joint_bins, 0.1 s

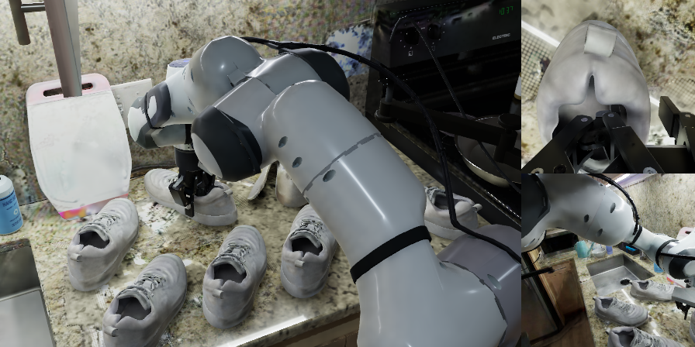R joints -6 59 -22 -74 24 127 -40, 680 -264 41, -3 4 -100, -11 99 4, 43. Camera -130 476 883, 53 -63 -57, -77 -64 0

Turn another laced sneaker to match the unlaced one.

128 128 128 128 128 128 128 8
